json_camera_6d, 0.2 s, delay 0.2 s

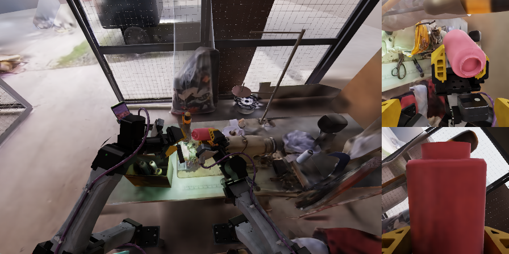R 64 33 631, -50 -79 35, 53 -60 -60, 52. L -46 58 569, 81 -4 58, 45 -60 -66, 81. Camera 1196, -2 -64 -77
{"right": {"position": [0.064, 0.033, 0.631], "rotation": [-0.685, 0.109, -0.721, 0.533, -0.600, -0.597], "gripper": 0.052}, "left": {"position": [-0.046, 0.058, 0.569], "rotation": [-0.375, -0.799, 0.470, 0.448, -0.600, -0.663], "gripper": 0.081}}

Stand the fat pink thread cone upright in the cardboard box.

{"right": {"position": [0.053, 0.047, 0.621], "rotation": [-0.743, 0.160, -0.650, 0.470, -0.567, -0.676], "gripper": 0.012}, "left": {"position": [-0.045, 0.055, 0.564], "rotation": [-0.361, -0.813, 0.458, 0.437, -0.581, -0.687], "gripper": 0.082}}
